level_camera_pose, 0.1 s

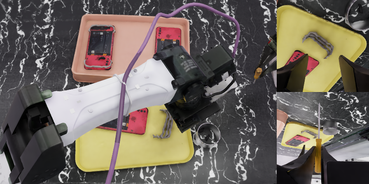R 298 553 327, -21 96 -15, 56 -1 -83, 10. L 98 625 242, 23 96 16, 48 3 -88, 58. Camera 710, 0 90 44, 100 0 0
R574638332479596485556499417010 L525656311523596516548503412058

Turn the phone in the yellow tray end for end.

R574638332479596485556499417000 L514658311517598506531500405069
